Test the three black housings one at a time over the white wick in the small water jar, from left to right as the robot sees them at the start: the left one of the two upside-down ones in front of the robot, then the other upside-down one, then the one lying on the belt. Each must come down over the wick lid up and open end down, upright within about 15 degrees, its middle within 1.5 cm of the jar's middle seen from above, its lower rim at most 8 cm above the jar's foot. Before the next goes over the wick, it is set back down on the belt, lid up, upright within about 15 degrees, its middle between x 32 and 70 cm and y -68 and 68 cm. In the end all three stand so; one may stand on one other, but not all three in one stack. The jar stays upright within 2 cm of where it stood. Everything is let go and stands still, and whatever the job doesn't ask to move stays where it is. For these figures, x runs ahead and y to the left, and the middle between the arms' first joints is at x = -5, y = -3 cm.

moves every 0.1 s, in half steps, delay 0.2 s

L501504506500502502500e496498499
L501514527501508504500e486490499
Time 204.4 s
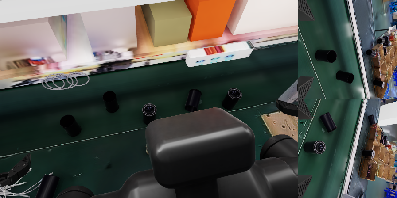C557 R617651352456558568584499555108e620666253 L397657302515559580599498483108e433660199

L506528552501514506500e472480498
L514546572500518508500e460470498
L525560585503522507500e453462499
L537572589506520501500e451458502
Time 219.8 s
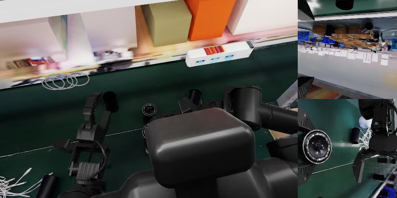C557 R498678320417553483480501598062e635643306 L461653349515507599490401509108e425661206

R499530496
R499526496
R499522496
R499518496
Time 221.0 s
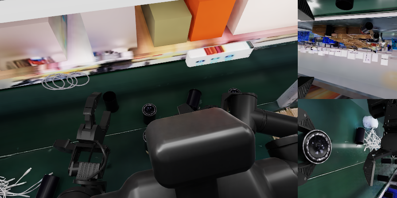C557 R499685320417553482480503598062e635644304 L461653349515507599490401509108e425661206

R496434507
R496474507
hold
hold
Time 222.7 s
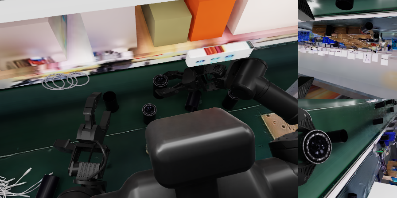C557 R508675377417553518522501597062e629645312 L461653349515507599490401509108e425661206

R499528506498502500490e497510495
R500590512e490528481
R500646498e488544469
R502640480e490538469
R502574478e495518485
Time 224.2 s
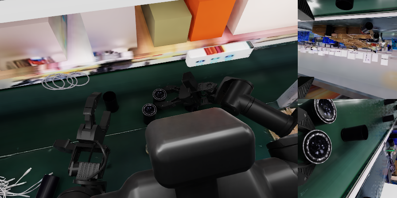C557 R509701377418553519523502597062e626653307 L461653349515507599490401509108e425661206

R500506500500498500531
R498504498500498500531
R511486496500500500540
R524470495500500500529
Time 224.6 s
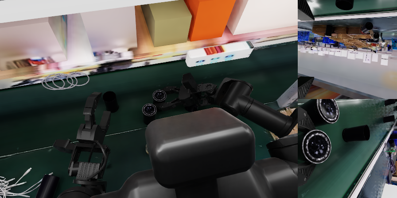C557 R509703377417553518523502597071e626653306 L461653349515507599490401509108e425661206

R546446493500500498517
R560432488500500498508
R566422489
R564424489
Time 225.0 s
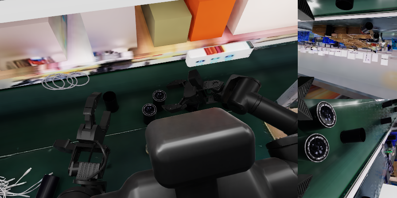C557 R514694375417553518522502598107e632647305 L461653349515507599490401509108e425661206

R538456494
R515490499
R503506496
hold
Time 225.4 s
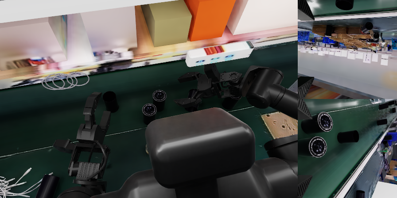C557 R524682374417553518522501598108e641635303 L461653349515507599490401509108e425661206

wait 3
L511500504501504504500e498504508
L540500512504514519500e485508525
L575506524506526538500e463510552
L600522529509536555500e446506575
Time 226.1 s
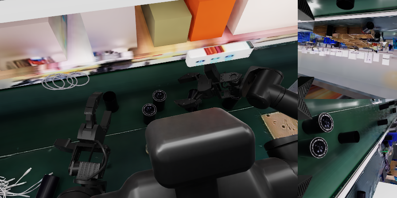C557 R524683373417553518522501598108e641634302 L463653349517507598493401508108e424661208

L605546528509542573500e437496589
L584580528506542589500e429480596
L541606531506536599500e429464598
L482622539505528605500e433450588
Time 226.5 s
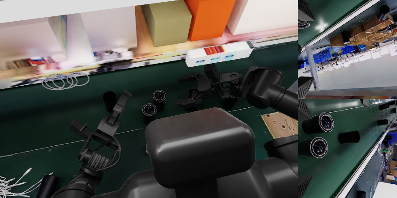C557 R524683373417553518522501597108e641634302 L483660354538515591539408499108e413660222

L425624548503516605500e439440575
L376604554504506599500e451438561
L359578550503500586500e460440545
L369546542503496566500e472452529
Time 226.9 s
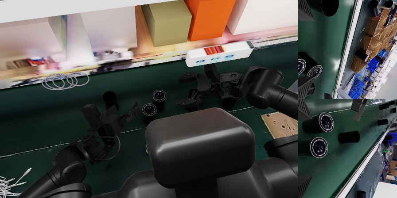C557 R524683373417553518522501597108e641634302 L476685362532542585591460486108e400651239

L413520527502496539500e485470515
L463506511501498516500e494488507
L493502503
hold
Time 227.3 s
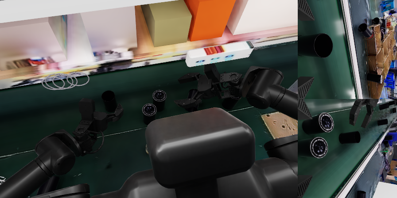C557 R524683373417553518522501597108e641634302 L455694368512550586599498487108e395642244

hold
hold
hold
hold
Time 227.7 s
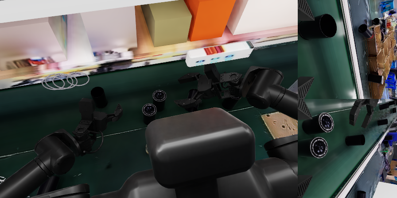C557 R524683373417553518522501597108e641634302 L454694368511550586599500487108e395642245

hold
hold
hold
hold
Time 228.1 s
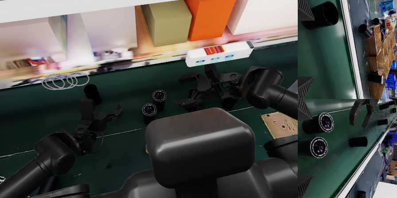C557 R524683373417553518522501597108e641634302 L454694368511550586599500487108e395642245

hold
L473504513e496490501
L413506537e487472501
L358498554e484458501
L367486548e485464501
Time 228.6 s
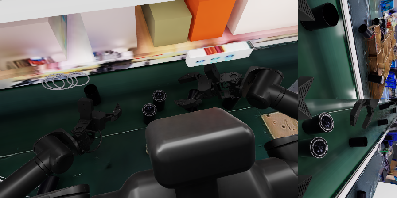C557 R524683373417553518522501597108e641634302 L450695370512550586599500486108e394641245

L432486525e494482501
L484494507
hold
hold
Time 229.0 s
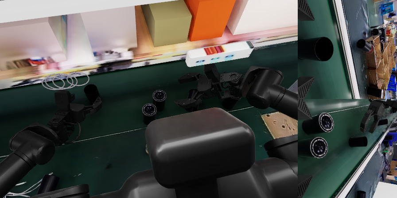C557 R524683373417553518522501597108e641634302 L431694377511550586599501487108e392635245

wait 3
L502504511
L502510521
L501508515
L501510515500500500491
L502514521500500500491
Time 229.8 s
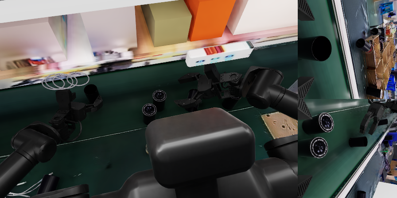C557 R524683373417553518522501597108e641634302 L432695380511550586599500487108e393638247

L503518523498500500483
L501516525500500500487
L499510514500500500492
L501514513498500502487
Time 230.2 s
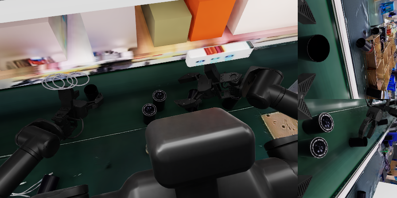C557 R524683373417553518522501597108e641634302 L432697384511550586599500487096e395643249

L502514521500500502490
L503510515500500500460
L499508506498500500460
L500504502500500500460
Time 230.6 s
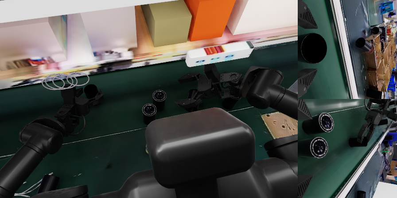C557 R524683373417553518522501597108e641634302 L433699388511550586599500487079e397646252

L500504500500500500460
L500486498500500500460
L500468498500500502460
L512432492501498494490
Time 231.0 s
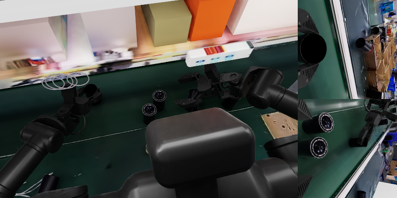C557 R524683373417553518522501597108e641634302 L432699388511550586599500487062e397646252

L524406484501498486490
L517438489502500492490
L507480497
L503504496
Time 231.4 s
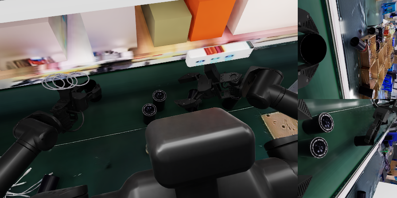C557 R524683373417553518522501597108e641634302 L435687386513549586599494489062e394641251

L503502496
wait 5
L521502496499502494490e504508501
L579502486501506474490e513526497
L649496470504512444490e527552489
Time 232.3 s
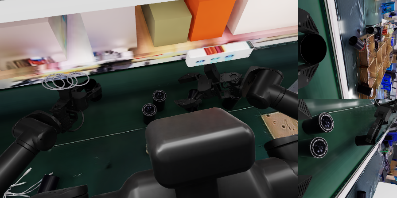C557 R524683373417553518522501597108e641634302 L436686386514549586599493488062e395641250

L694482450502512419490e541574478
L691458437500504402490e557586463
L657430434498494389490e571590445
L595422438495482385490e582584427
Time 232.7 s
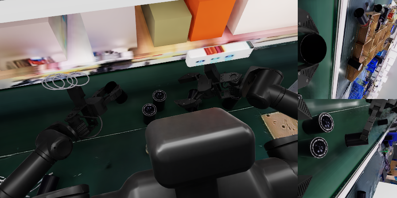C557 R524683373417553518522501597108e641634302 L466682379538535586585451482062e401652247

L530434445491470388490e590572412
L475462452487460397490e593554407
L439492457482456410490e590536408
L429520457480458427490e580520419
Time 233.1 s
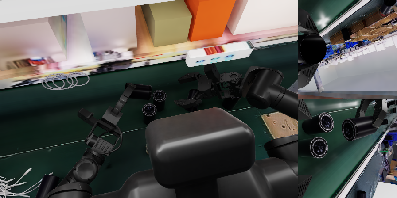C557 R524683373417553518522501597108e641634302 L481667368539504592524403494062e417668233

L437528460484464448490e562508435
L461524473490478469490e537502461
L486508489497492487490e513500484
hold
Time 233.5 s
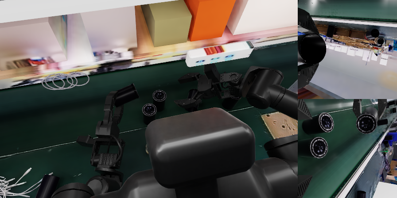C557 R524683373417553518522501597108e641634302 L468670360513502599477403505062e431672219

hold
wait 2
R487496495497502505500e496510499
R451486482487506522500e487534495
R409472467477512542500e472564488
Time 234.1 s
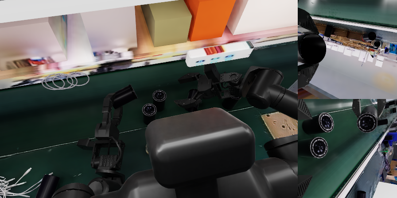C557 R524683373417553518523502597108e640636302 L467671359511503599474404506062e433672217

R384458460466520556500e456590477
R379446461452526566500e440606465
R386436468442532572500e426612452
R405442484432536570500e416606440
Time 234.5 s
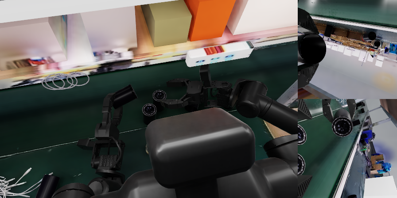C557 R506675368407528521530529591108e634648299 L467671359511503599474404506062e433672217

R424458492427534565500e409596434
R443474498427530554500e410578432
R455494499434524543500e419560436
R468500497448518532500e435540450
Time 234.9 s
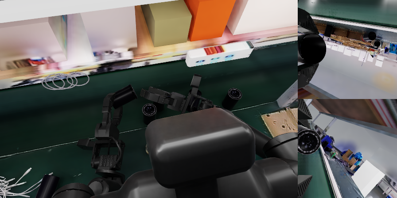C557 R488665367409498541523580556108e618668288 L467671359511503599474404506062e433672217

R478502496467510520500e459522469
R491498496488504508500e482508486
R498496500
hold
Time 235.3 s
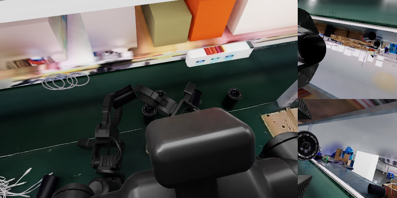C557 R483665367414496551511596526108e606676279 L467671359511503599474404506062e433672217

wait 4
L516500510e512512511
L548494526e542532535
L561492531e548538543
L539494518e525520526
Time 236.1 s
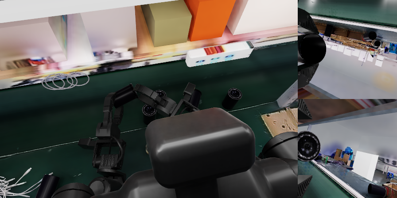C557 R483665367415496552510596525108e606676279 L469670361510503599474404506062e435674218

L511500506
hold
hold
hold
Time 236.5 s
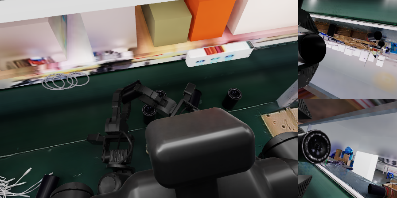C557 R483665367415496552510596525108e606676279 L476669364511503599473404505062e440678223

R500500500500500500460
R500500500500500500460
R500500500500500500460
R500500500500500500460
R500500500500500500460
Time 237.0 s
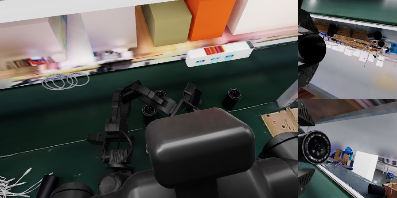C557 R483665367415496552510596525080e606676279 L475669364511503599473404506062e440678223

R500498498500500500460
R498498498500498502460
R498498500500498502460
R498498500500500500460
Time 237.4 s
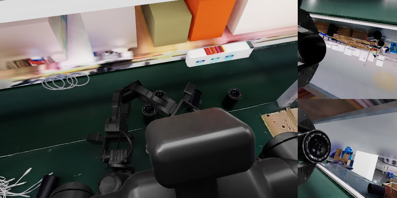C557 R483665367415496552511596525061e606676279 L475669364511503599474404505062e440678223

R500496498
hold
hold
hold
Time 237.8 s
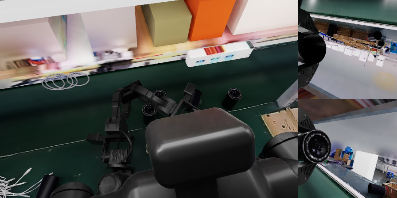C557 R483665367415496552511596525061e606676279 L475669364511503599474404505062e440678223

L500500500500500500540
L500500500500500500540
L496498497500500500540
R500508502 L495494497500500500526
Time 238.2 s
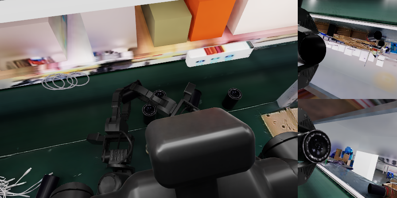C557 R483664366415496552510596525061e606676279 L476669364511503599474404506073e440678223

R500508502 L481484492500500500512
R500506502 L469476490502500500505
L439454477
L417436467
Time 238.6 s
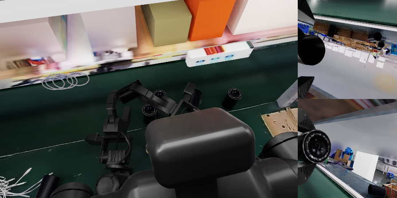C557 R482665366415496552510596525061e606676279 L474668363512504599473404507108e437676222

L402424470
L399426475
L437450487
L478476496
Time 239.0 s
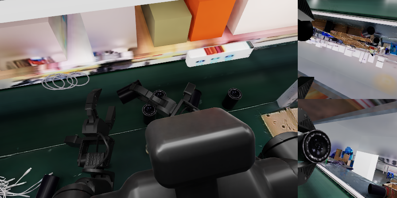C557 R482665366415496552510596525061e606676279 L458658357512504599472404507108e425667216

L500494498
L500494500
L500494500
L498494500
L498494500
hold
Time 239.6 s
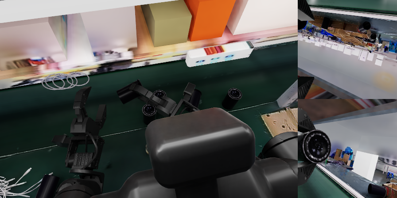C557 R482665366415496552510596525061e606676279 L453654356511503599473404506108e420662214

hold
hold
R496488491506494499490e506496509
R483460464524482491490e522486531
R470432426547468481490e543470558
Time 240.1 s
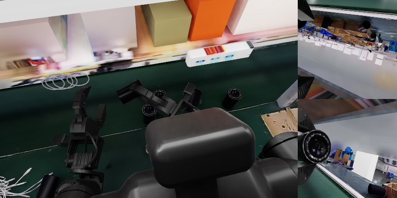C557 R482665366414496551510596525061e607676280 L452653356511503599474404506108e420662213

R468422387567454473490e559452580
R478446361577446463490e571432590
R502486351582444452490e575414591
R532528364581446445490e575398581
